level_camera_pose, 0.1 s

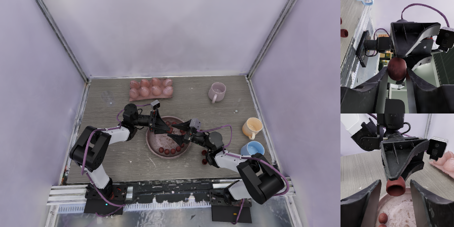R 12 776 362, -92 -18 34, 35 -1 94, 49. L -9 788 374, 100 2 -9, 2 -100 0, 29. Camera 1002, 0 86 50, 100 0 0
R503694341408482534535499594049 L498697343600502491502400500029

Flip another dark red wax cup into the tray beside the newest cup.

R508696338408492538538503592050 L494698344599511496512401503023
